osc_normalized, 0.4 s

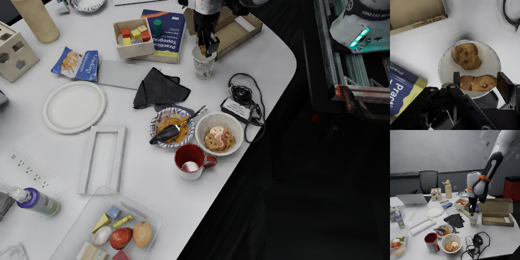R 497 115 141, -1 -2 -100, -48 87 -1, 50. Camera 479 749 785, 3 -45 -89, -100 -9 1

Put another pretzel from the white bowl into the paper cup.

[0.005, -0.024, -0.001, 0.000, 0.000, 0.000, -0.14]
